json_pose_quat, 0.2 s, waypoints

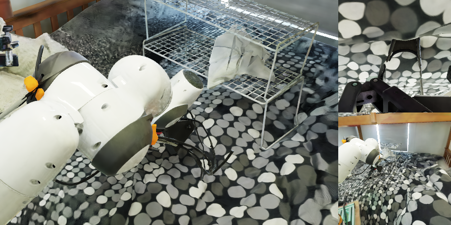R 612 -260 63, 19 51 -84, -90 44 6, 88. Camera -371 -356 898, 81 -2 -58, -2 -100 0
{"arm": {"position": [0.612, -0.260, 0.063], "rotation": [0.226, -0.501, 0.817, 0.176], "gripper": 0.088}}

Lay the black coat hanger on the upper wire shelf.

{"arm": {"position": [0.631, -0.269, 0.074], "rotation": [0.260, -0.502, 0.809, 0.162]}}
